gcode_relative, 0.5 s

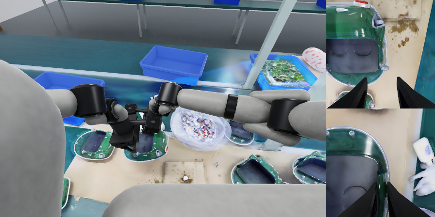R 454 124 121, 4 35 -93, 100 -6 2, 14. L 343 151 187, -5 -23 -97, -100 5 4, 37. Base. Camera 62 58 651, 70 0 -72, 0 -100 0

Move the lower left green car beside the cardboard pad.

T1 G91 G1 X-29.4 Y-53.6 Z31.2 A11.7 B-1.2 C-3.3 S0.0
T2 G91 G1 X-22.0 Y102.3 Z10.7 A-1.7 B-1.1 C2.0 S38.0
